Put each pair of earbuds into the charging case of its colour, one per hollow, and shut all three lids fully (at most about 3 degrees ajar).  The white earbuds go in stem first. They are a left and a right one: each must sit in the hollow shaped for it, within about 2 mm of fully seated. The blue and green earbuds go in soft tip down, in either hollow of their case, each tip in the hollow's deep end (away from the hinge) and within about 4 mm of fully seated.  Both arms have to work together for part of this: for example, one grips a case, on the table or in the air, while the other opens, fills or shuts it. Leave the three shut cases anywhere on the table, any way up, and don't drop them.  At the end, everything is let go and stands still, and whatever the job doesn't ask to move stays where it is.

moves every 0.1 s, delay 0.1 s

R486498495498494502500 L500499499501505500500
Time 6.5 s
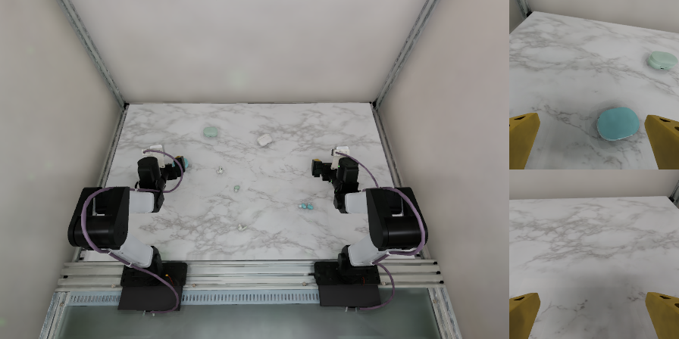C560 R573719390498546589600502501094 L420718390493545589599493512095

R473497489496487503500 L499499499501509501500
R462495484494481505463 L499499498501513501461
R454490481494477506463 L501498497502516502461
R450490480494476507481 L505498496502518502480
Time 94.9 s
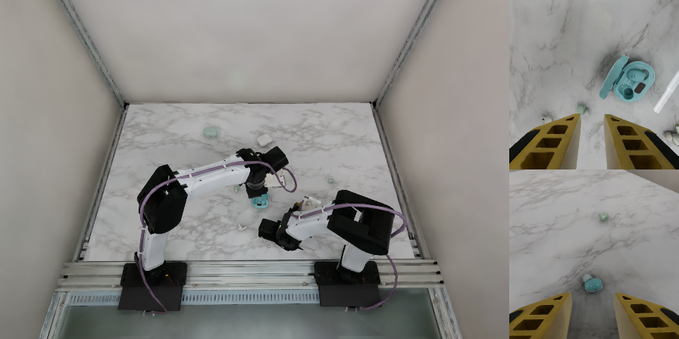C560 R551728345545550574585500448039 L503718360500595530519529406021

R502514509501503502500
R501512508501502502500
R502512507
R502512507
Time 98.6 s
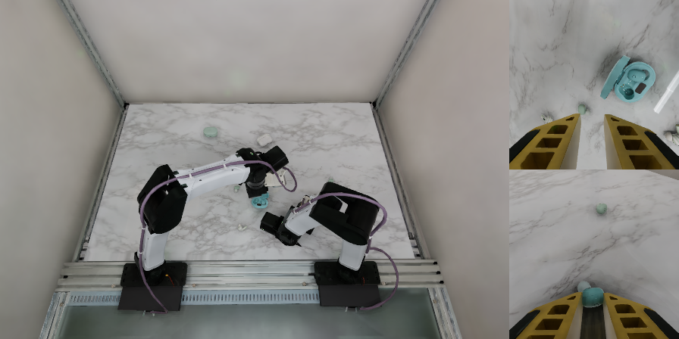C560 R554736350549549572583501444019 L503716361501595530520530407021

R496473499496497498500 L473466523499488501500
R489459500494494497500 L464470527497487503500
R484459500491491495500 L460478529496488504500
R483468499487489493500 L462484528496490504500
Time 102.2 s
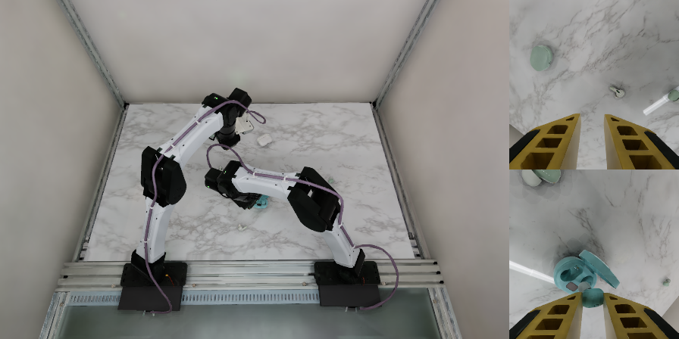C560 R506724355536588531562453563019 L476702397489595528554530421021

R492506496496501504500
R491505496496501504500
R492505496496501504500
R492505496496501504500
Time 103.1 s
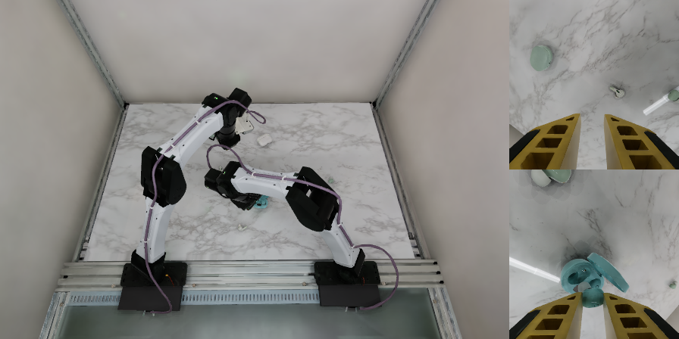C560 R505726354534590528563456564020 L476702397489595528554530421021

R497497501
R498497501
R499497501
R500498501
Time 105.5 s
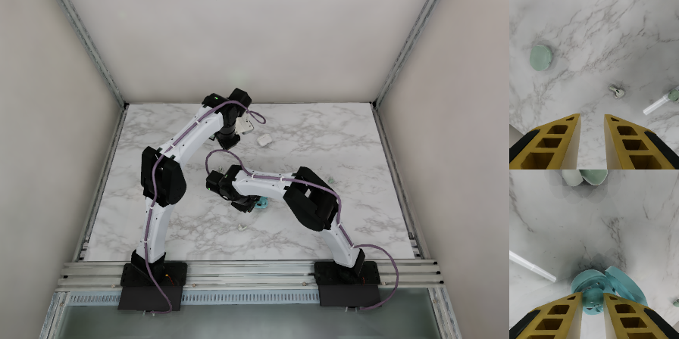C560 R504731354530591527555460573020 L476703397489595528554530421021

R503499498
R503499498
R503499498
R503499498
R503499497
R502499498
R502498498
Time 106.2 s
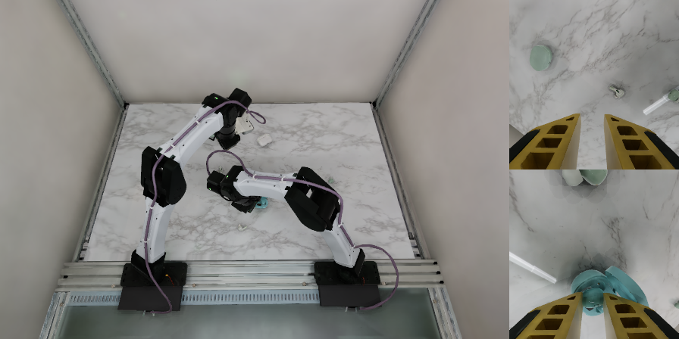C560 R504731353529592528556460573020 L476703397489595528554530421021

R502498498
R502498498
R501498498
hold
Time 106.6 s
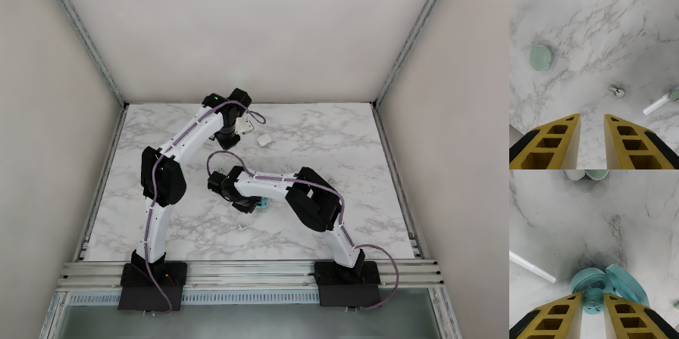C560 R504732353529592528555460574020 L476703397489595528554530421021

hold
hold
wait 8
R501499500500500499514
R500499501
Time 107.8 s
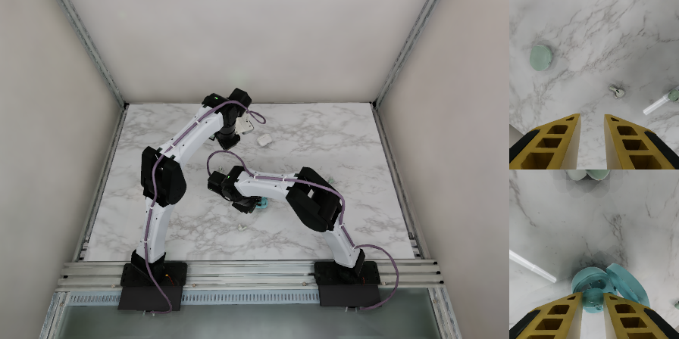C560 R504731353528592527555461574022 L476703397489595528554530421021

R500500501500500500496
R499502501500500500492
R499502501500500500493
R499502501
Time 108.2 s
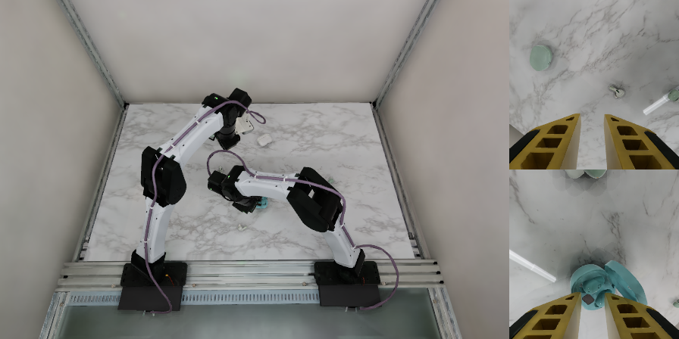C560 R504731353529592528555461574022 L476703397489595528554530421021

R499502501
R499502501
R499502501
R499502501
R499502501
R499502501
R499502501
R499502501
R499502501
R498496498500499499500
R498490496
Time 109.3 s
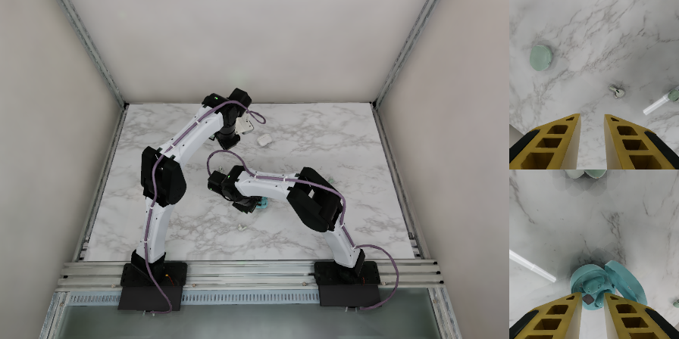C560 R504731353529592528555461574021 L476703397489595528553530421021

R497480494
R500473491
R503473491501493499540
R506476491503486500540
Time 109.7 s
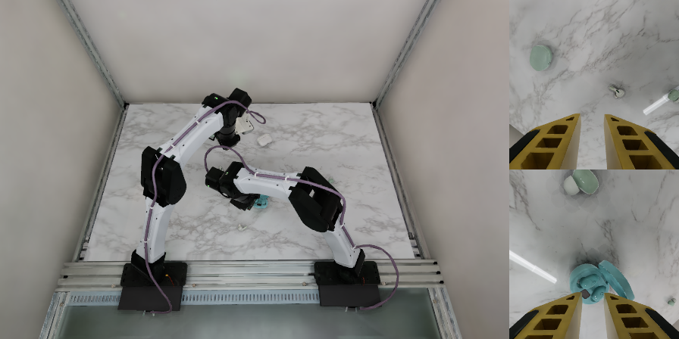C560 R502726354527592528555461574030 L476703397489595528553530421021

R510479491505479500540
R509480495508476502523
R505486500511474503513
R501491503513473503500
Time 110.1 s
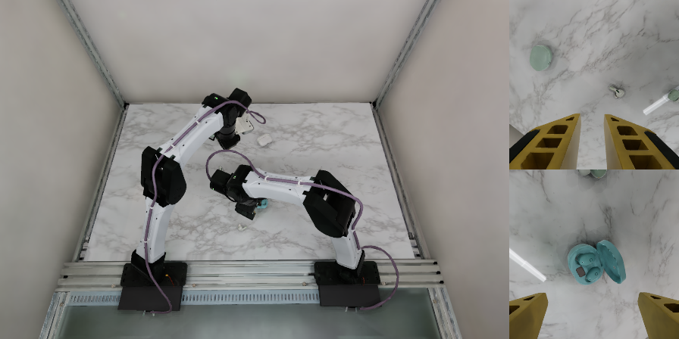C560 R506722350522592533541460582082 L476703397489595528553530421021

R498497505512478503500
R495498507511483503500
R493499509510487504500
R495500508509489504500
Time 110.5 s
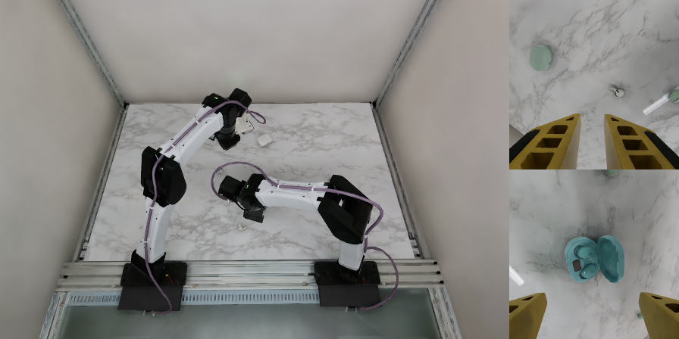C560 R509723350515589542524455586083 L476703397489595528553530421021

R497499507509490504500
R497497507508491504500
R496494506507494504500
R495492505506496504500
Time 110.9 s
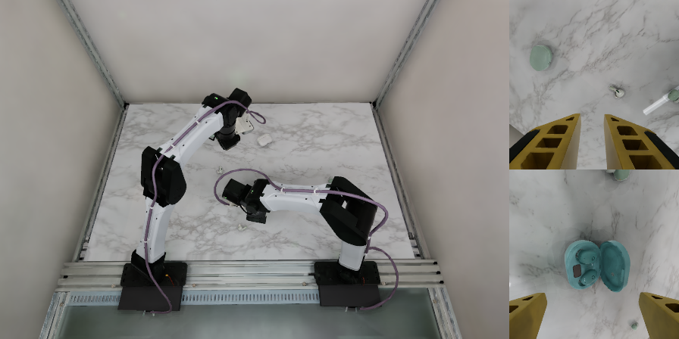C560 R509725351511588546516452586083 L476703397489595528553530421021

R495492504506498504500
R498493503505499503500
R499493503505500503500
R499493502504500503500
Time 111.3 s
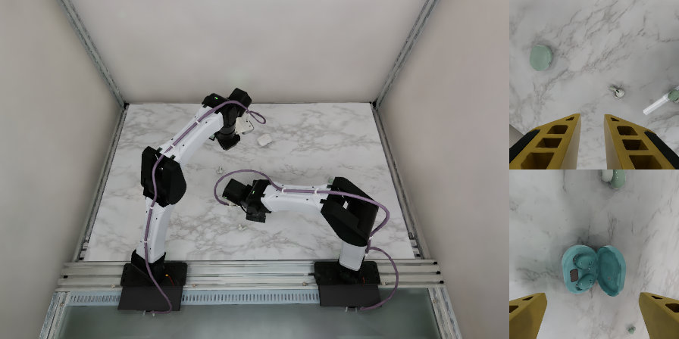C560 R508725352509587549515451586083 L476703397489595528553530421021

R499495502503500502500
R499498500
hold
R499502498
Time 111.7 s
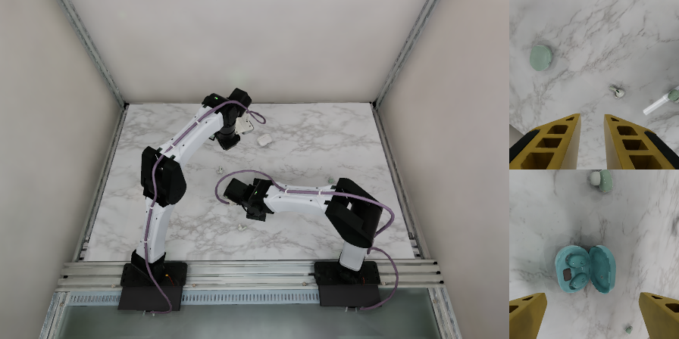C560 R508723353507585552516448584083 L476703397489595528553530421021

R500501499
R500501499
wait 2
R499509502498499501500
R497516505497498501500
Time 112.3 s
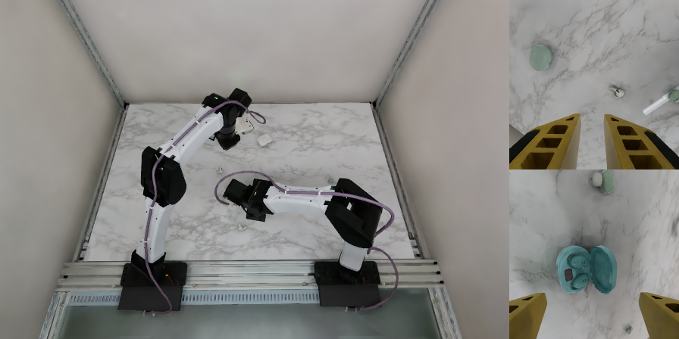C560 R508723352507585552516448584083 L476703397489595528553530421021

R498516505497498501500
R497517505497498501500
R498520506496499501500
R499521505496499500500
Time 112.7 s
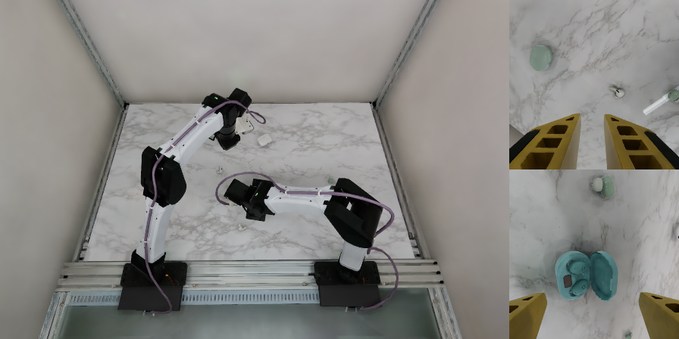C560 R507724353505585553515447584083 L476703397489595528553530421021

R499522504496499499500
R499520503496499499500
R500518502496499499500
R500517499496499499495
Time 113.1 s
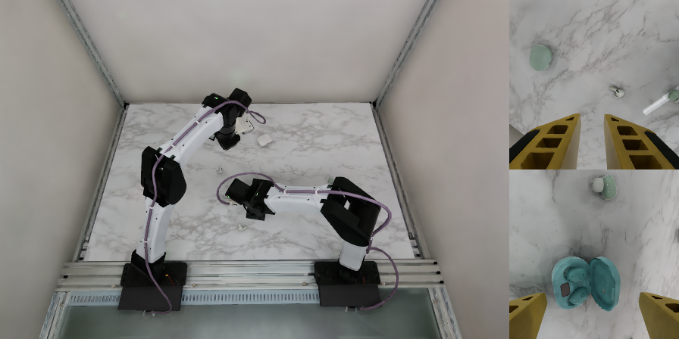C560 R507727355503585553515447584083 L476703397489595528553530421021

R499517497496499498495
R500517496496499498492
R500516497496500498492
R501515498496500499492
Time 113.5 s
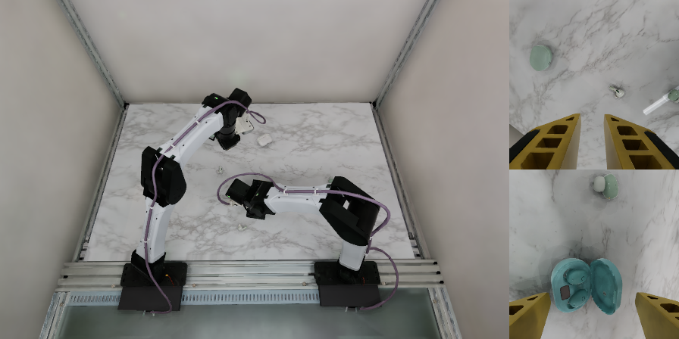C560 R507728355503585553515447584074 L476703397489595528553530421021

R501514498496500499492
R500514498496500499492
R500513498496500498495
R500511498496500499500
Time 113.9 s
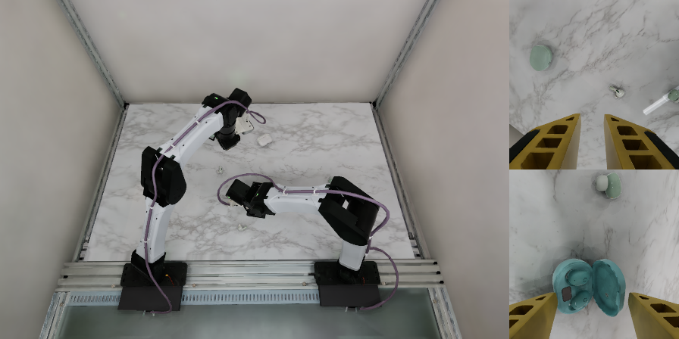C560 R507729355503585552514448584063 L476703397489595528553530421021

R500507498
R499504499
hold
R500500500500500500495
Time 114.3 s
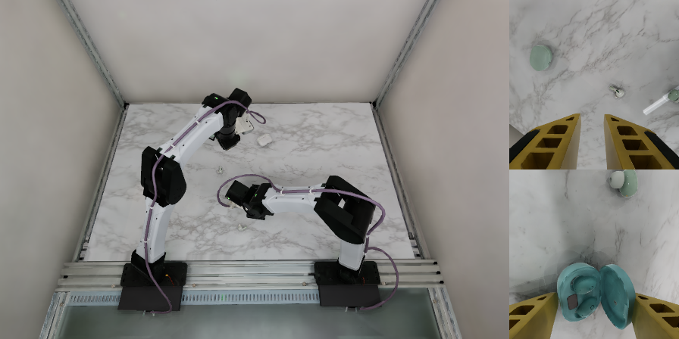C560 R507731354504587550514450586063 L476703397489595528553530421021

R500500499500500500495
R499500498500500500492
R499501496501500500492
R499502496501501500492
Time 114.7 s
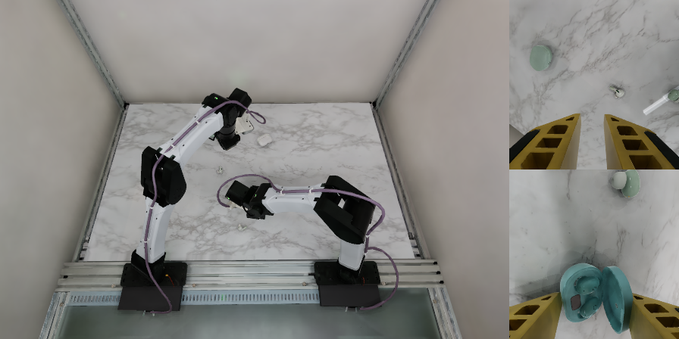C560 R507732354504587549514451586054 L476703397489595528553530421021

R500502496501501500492
R501502496501501500492
R501502496501501500495
R501501496
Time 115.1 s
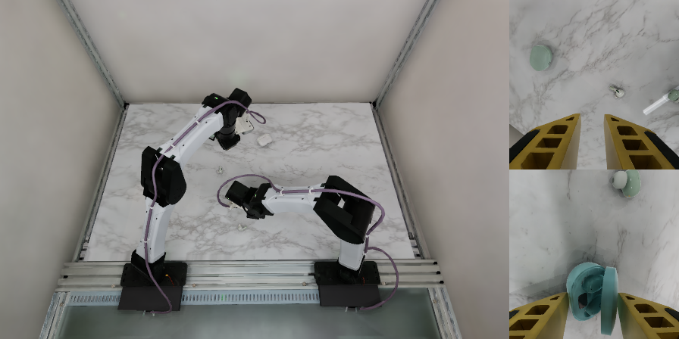C560 R507732354504587549514451586043 L476703397489595528553530421021

R500501497
R500501497
R500501497
R500500498
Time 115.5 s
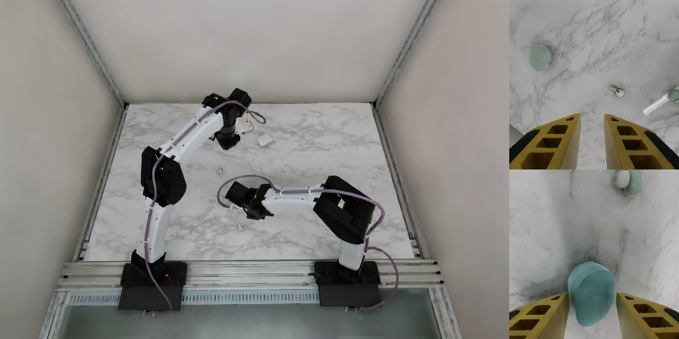C560 R507732353504587549514451586043 L476703397489595528553530421021

hold
R501499501
R501499501
R501499501
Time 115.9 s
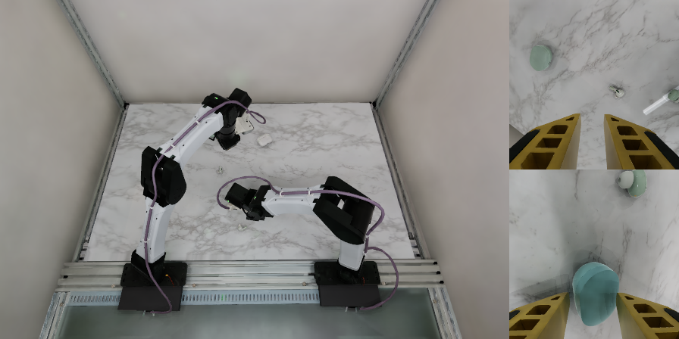C560 R507732352504587549515451586043 L476703397489595528553530421021

R501499501
hold
R501499501500500499513 L498501503504496494500
R500499500500500500513 L496503506508492488500
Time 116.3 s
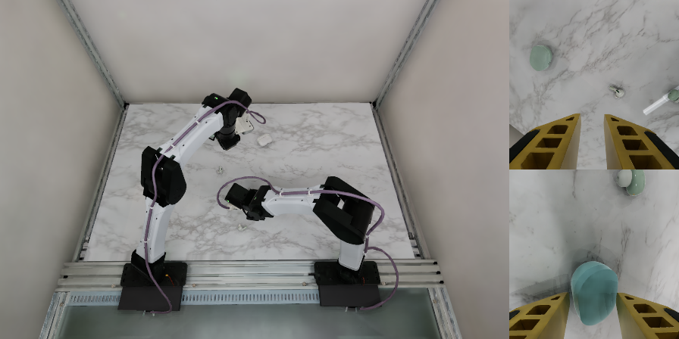C560 R507732353504587550515450585045 L476703396488595528553530421021

R501495497500500499508 L492504515513488483540
R502491494 L489499531519485478540
R502480490 L486499546522483476536
R502468488 L485502552522484475516
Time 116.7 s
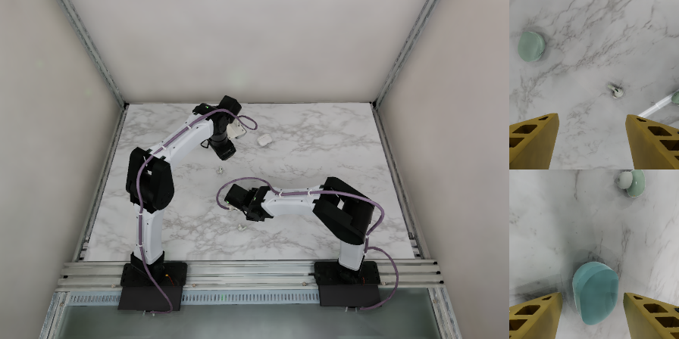C560 R506732352504586550514450585055 L470708395495595531563527427064

R502467491 L494499545519488480508
R499468496 L494499544518490481500
R499475500 L494498545519490480500
R500482500 L492498542518491482500
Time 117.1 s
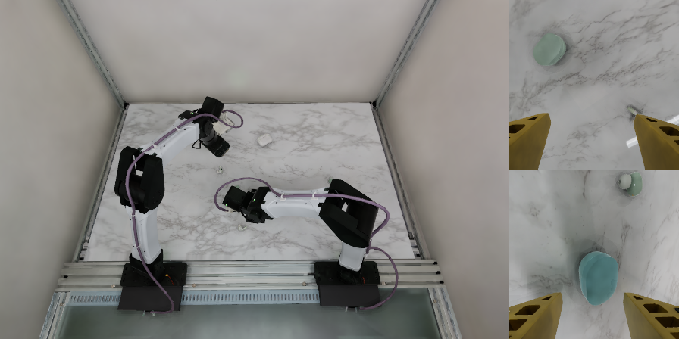C560 R507728349505587550513450586055 L464714404504591541576524439075

R499483501 L487500545518489482500
R498483501 L488500548520489481500
R497483501 L492500544518490482500
R497484501 L492505542517490482500
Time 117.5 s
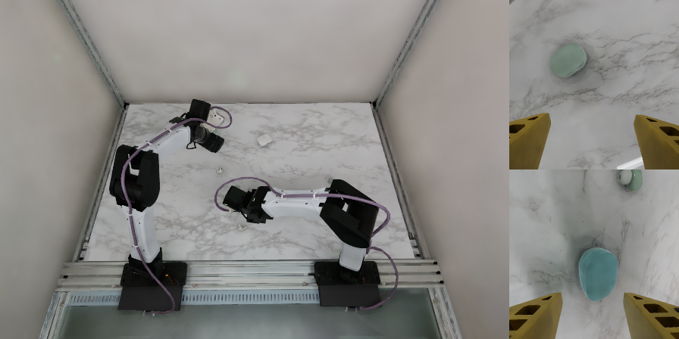C560 R507727349506587549513450586055 L458718413511585552585519450075

R498488501 L495508540516491483500
R500495500 L496514536514492484500
L497517531511493487500
R501502500 L498516527510494488500
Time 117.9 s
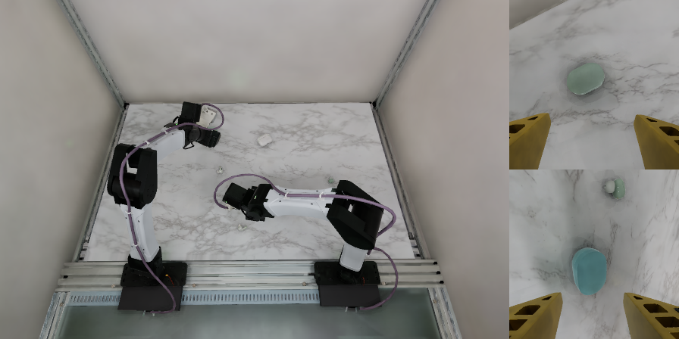C560 R507723349504586550515450585055 L456719421517577562591513460075

L500512525510494489500
L500511523509494489500
L500512521509495490500
L499513519508495491500
